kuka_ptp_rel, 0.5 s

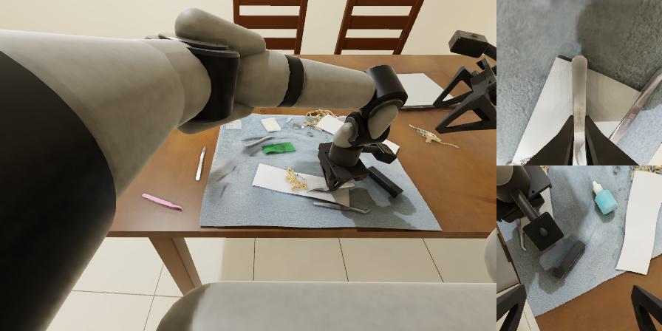R joints 15 86 56 -129 38 50 -86, 456 -306 203, 22 48 -85, 90 -43 -1, 89. L joints -76 -9 -80 -73 57 74 -20, 423 -134 29, -1 -1 -100, -98 -18 1, 9. Torso joints 480. Base. Camera 62 58 469, 69 0 -72, 1 -100 0

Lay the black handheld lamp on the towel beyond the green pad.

L: PTP_REL {A1 -1.28, A2 -0.39, A3 -1.78, A4 0.99, A5 3.02, A6 -1.76, A7 1.21}
L: GRIP(20.9)
